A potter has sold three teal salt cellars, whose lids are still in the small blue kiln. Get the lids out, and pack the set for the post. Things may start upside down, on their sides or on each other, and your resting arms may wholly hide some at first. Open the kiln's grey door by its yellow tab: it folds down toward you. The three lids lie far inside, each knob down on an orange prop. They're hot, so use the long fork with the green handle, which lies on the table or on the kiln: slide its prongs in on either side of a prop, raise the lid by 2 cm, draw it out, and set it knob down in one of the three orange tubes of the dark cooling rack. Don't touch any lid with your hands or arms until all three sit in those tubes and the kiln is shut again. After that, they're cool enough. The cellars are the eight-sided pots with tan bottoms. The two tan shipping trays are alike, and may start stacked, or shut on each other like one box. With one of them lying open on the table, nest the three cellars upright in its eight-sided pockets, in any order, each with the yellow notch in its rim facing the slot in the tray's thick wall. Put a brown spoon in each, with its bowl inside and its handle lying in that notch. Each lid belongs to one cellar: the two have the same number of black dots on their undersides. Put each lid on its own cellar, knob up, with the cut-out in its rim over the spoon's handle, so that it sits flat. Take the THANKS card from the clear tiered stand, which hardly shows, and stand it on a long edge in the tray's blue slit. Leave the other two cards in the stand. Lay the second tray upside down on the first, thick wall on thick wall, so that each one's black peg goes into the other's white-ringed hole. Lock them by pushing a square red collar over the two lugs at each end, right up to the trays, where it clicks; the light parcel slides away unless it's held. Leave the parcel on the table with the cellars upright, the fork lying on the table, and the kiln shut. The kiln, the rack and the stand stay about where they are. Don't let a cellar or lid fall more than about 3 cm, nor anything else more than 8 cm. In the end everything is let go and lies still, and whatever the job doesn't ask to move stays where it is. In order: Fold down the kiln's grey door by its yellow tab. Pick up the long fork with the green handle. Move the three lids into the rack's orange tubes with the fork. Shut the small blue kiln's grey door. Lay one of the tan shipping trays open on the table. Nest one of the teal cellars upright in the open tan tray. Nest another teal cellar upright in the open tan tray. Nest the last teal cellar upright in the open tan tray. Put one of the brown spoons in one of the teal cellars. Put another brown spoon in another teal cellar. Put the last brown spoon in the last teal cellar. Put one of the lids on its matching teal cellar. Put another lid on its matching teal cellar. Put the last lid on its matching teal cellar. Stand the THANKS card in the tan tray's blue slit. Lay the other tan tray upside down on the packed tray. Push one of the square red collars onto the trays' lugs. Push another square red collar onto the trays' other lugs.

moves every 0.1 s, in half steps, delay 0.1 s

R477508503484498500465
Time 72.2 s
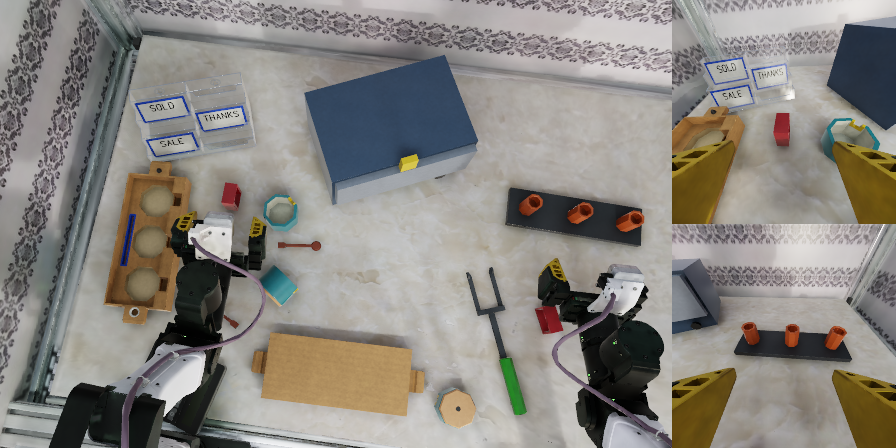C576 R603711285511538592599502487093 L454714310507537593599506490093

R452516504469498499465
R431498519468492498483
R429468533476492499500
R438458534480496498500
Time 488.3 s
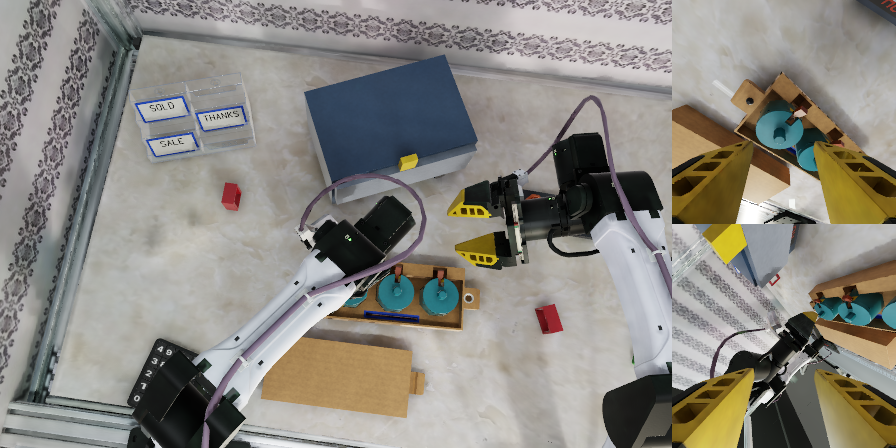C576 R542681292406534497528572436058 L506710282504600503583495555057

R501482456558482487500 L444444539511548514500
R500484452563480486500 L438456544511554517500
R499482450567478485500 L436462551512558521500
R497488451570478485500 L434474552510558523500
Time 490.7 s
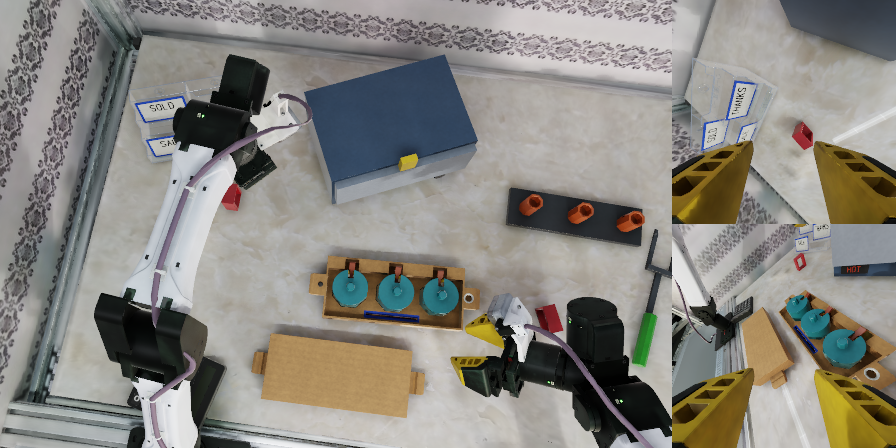C576 R545701252418552525550541576058 L461700335491595530551530419057

R501534476577482485500 L461480574515560516500
R500534477577482485500 L463488575516558513500
R499530480580482485500 L464496574516556513500
R499530480578482486500 L471522566512544509500
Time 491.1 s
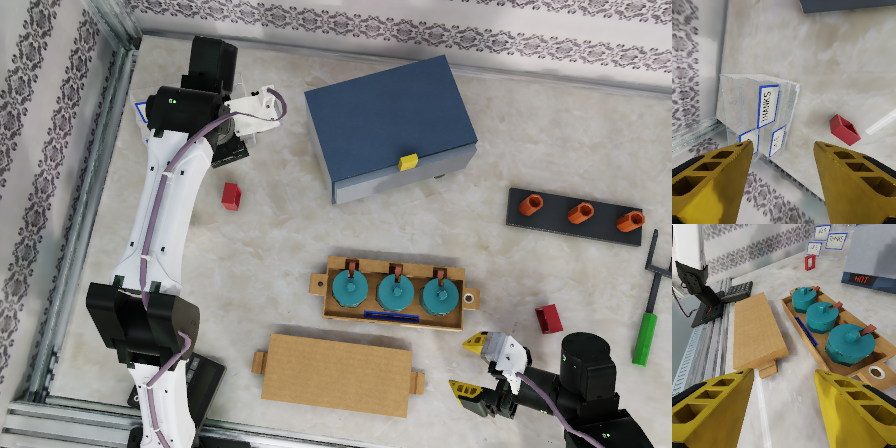C576 R546710245419549531544517588058 L454700345492593536526537411057

R500526484577484488500 L481538556508532507500
R499510496564488490500 L493534539507522502500
R492506499549488492500 L502524529506514501500
R486504501538488493500 L505512522506508498500
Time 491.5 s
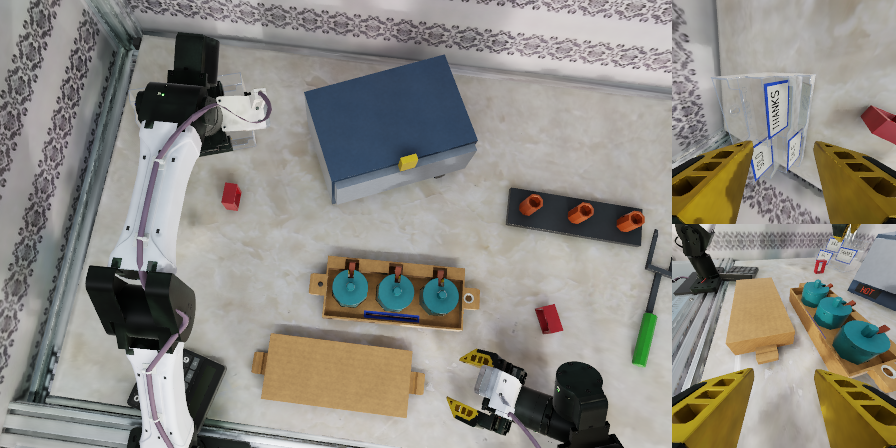C576 R546717241419546536538496592058 L450706350493593537513538408057

R485516494528488493500 L502514516502502496500
R490524490521490494500 L501520512
R495516494519492495500 L501516512
R493510498515492496500 L501502512
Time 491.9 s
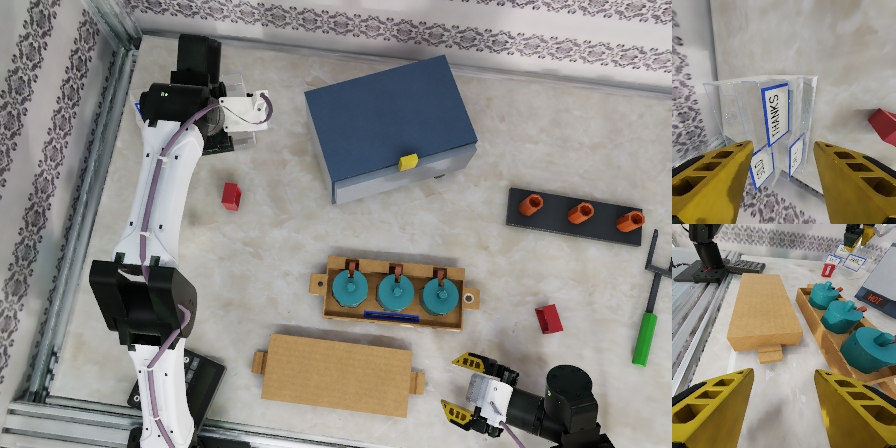C576 R544721240418546533533492594058 L450710351494593536513536408057

R489506499510492497500 L501496512
R485506497505492496500 L500496510
R484502500503492498500 L502496509
R484498505503492498500 L502496509
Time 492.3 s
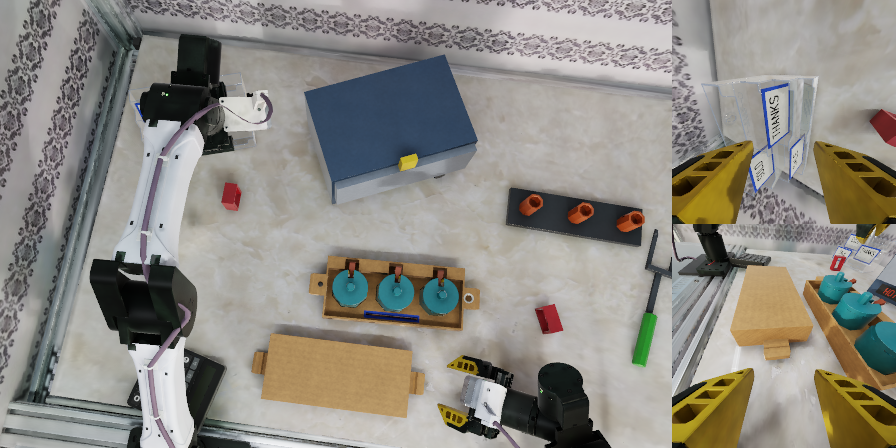C576 R542724238417549528529495596058 L450709351494593536513537408057

R489494509504496499500 L502496509
R492492506507496499500 L501496507
R495492504508498501500 L499498506
R495492504508498501500
